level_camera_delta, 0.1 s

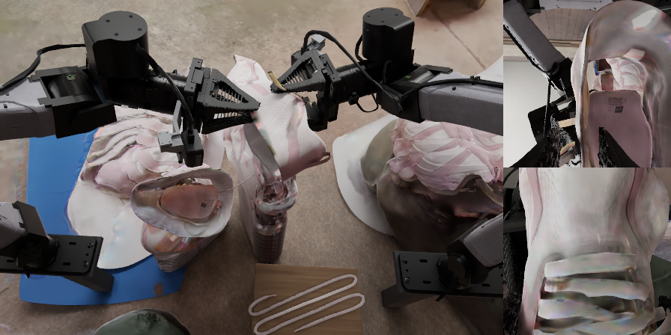R 47 483 367, -95 11 -28, 12 99 -2, 87. L -5 431 316, 98 17 -13, -17 98 -1, 27. Camera 1085, 0 89 46, 100 0 0

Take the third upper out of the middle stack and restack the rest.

R500500500500500500496 L505502508498496501487
